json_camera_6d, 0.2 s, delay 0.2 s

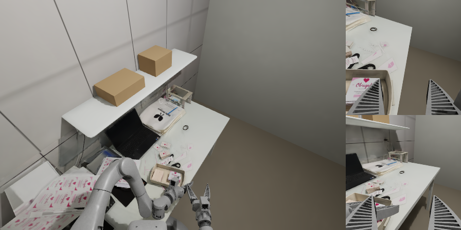R 159 457 1063, -2 -45 90, 100 3 3, 119. L 88 466 1169, 49 -10 87, 87 16 -47, 100. Camera 1311, 3 -70 -72
{"right": {"position": [0.159, 0.457, 1.063], "rotation": [0.039, -0.895, -0.444, 0.999, 0.027, 0.034], "gripper": 0.119}, "left": {"position": [0.088, 0.466, 1.169], "rotation": [0.090, -0.983, -0.160, 0.870, 0.156, -0.468], "gripper": 0.100}}

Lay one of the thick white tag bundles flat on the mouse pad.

{"right": {"position": [0.159, 0.457, 1.063], "rotation": [0.039, -0.895, -0.445, 0.999, 0.026, 0.034], "gripper": 0.119}, "left": {"position": [0.092, 0.445, 1.168], "rotation": [0.039, -0.987, -0.155, 0.868, 0.111, -0.485], "gripper": 0.099}}
